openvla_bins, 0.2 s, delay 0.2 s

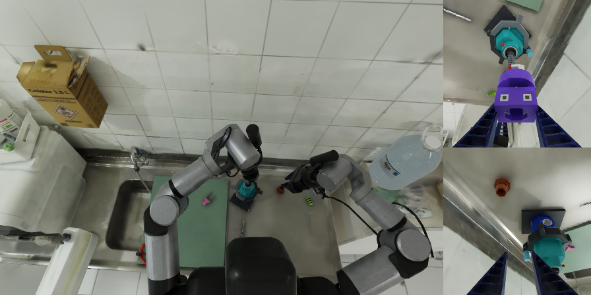R 269 147 1019, -28 29 92, -54 74 -40, 33. L 115 89 925, 20 36 91, -25 -88 40, 46. Camera 1170, -1 -48 -88

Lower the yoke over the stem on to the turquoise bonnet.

128 128 128 128 128 128 80 128 129 129 127 126 124 2
